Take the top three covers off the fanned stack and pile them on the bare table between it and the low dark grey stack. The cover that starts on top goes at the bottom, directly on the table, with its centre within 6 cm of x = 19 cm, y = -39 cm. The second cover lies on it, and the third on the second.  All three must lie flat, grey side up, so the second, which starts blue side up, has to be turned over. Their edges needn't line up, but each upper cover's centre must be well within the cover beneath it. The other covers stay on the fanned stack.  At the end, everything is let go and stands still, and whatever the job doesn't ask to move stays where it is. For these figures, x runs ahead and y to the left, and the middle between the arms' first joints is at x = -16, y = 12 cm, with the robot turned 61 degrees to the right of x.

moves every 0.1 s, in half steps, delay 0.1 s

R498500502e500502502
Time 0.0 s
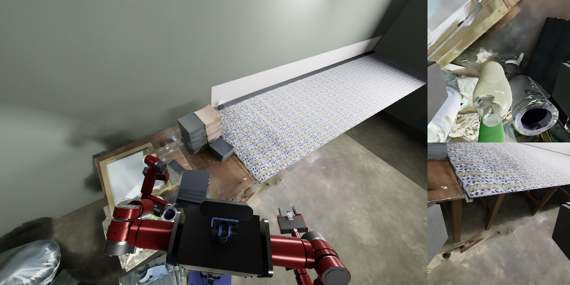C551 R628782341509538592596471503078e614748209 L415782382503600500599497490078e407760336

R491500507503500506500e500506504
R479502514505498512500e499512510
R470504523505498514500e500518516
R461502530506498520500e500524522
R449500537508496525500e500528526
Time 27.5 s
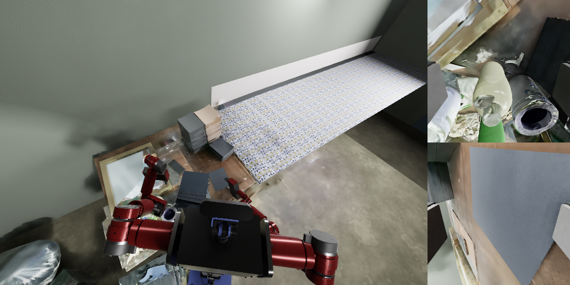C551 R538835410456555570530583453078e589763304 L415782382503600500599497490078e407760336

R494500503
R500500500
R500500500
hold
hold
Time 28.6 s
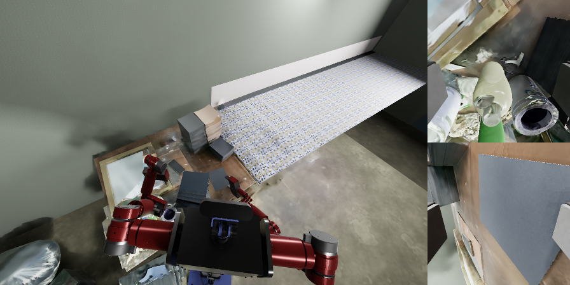C551 R540830412455553572528585455078e593763304 L415782382503600500599497490078e407760336

R455416454509470511500e621508509
R460418476513470509500
R460414500513476513500
R454412506513478513500
R450414507513476513500
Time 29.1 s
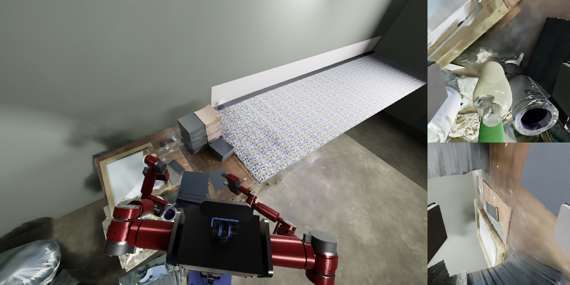C551 R528806406434539564526592470078e615763309 L415782382503600500599497490078e407760336

R446414503513476513500
R446414501513478513500
R445414493513476513500
R445414487513476513500
R456426480511480511500
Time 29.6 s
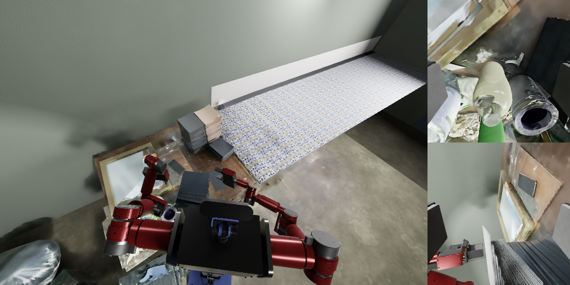C551 R511780404415520548517598489078e617754320 L415782382503600500599497490078e407760336

R464440475509484509500
R483468488505492506500
R496494498
hold
hold
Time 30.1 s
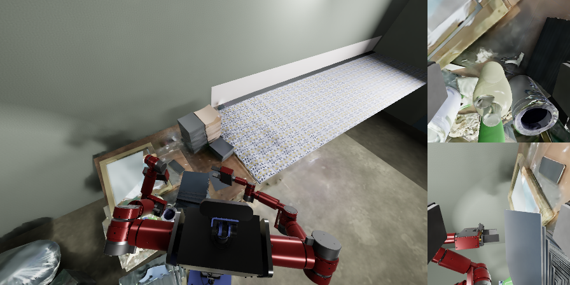C551 R506772401411515542513599494078e616751323 L415782382503600500599497490078e407760336

hold
R490506503
R483512508
R479514508
R477514508
R477514508
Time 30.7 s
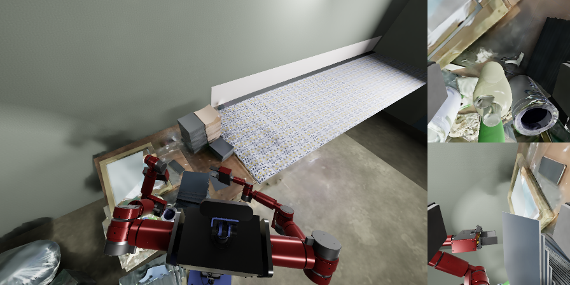C551 R502775403411515542513599494078e609750323 L415782382503600500599497490078e407760336

R477510508
R475504508
R477502508
R477502510
R475502510
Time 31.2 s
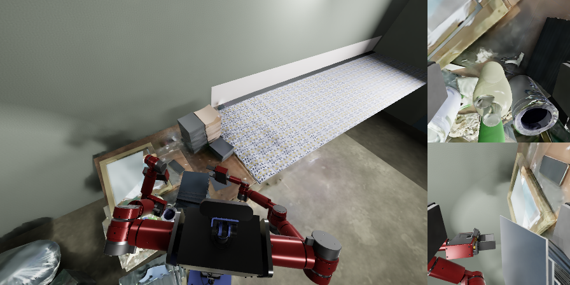C551 R497777406411515542513599494078e600749323 L415782382503600500599497490078e407760336

R473502509
R480502506
R490500501502500500460
R498500500500500500460
R500500500500500500460
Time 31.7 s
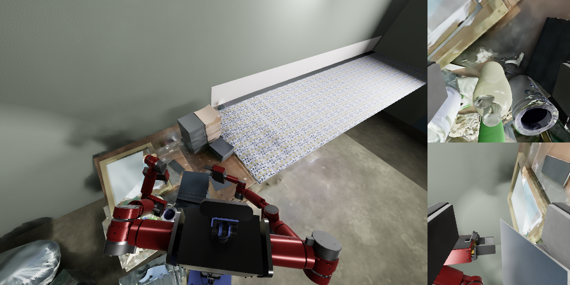C551 R493777408411514542513599494043e589746322 L415782382503600500599497490078e407760336

R500500500500500500460
R500500500500500500472
R500500500500500500492
hold
hold
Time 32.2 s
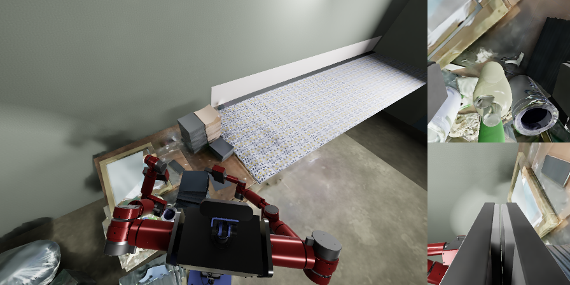C551 R493777408411514542513599494001e590746322 L415782382503600500599497490078e407760336

hold
R511480505494502503500
R523462510488502505500
R548450524483504510500
R563450530477504510500
R540472520444510525500
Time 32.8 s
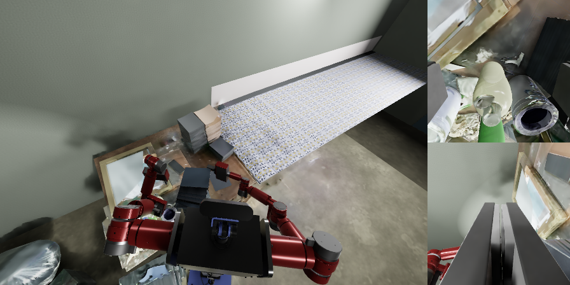C551 R499769410411515542507598482001e601745327 L415782382503600500599497490078e407760336

R513494509415516540500
R500500500431512535500
R500500500448508525500
R500500500473504513500
Re497506494
